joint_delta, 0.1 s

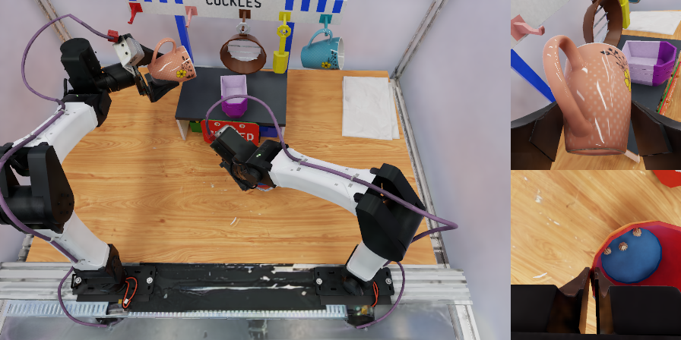R joints 53 97 70 -36 15 9, 253 -25 94, 45 21 -87, 62 -77 14, 5. L joints 2 99 71 22 62 21, 475 175 267, 49 -87 -5, -85 -46 -27, 76. Camera -112 -39 855, 46 -1 -89, 0 -100 2

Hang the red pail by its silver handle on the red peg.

R565580606487483478495 L467619558728531408482
